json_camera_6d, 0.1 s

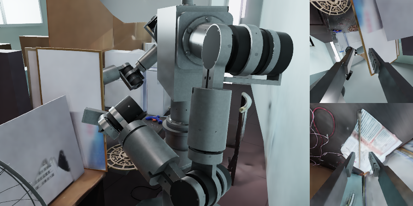R -424 162 1338, -14 94 30, 34 33 -88, 25. L -187 45 883, -24 -7 97, -94 -23 -25, 26. Base. Camera 704, 0 -94 -34
{"right": {"position": [-0.424, 0.162, 1.338], "rotation": [0.929, 0.023, 0.370, 0.343, 0.327, -0.881], "gripper": 0.025}, "left": {"position": [-0.187, 0.045, 0.883], "rotation": [-0.238, 0.971, 0.012, -0.941, -0.228, -0.250], "gripper": 0.026}, "base": [0.000, 0.000, 0.000]}

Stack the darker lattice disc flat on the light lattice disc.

{"right": {"position": [-0.413, 0.163, 1.363], "rotation": [0.936, 0.006, 0.353, 0.334, 0.308, -0.891], "gripper": 0.026}, "left": {"position": [-0.187, 0.045, 0.883], "rotation": [-0.238, 0.971, 0.013, -0.941, -0.227, -0.250], "gripper": 0.025}, "base": [0.000, 0.000, 0.002]}
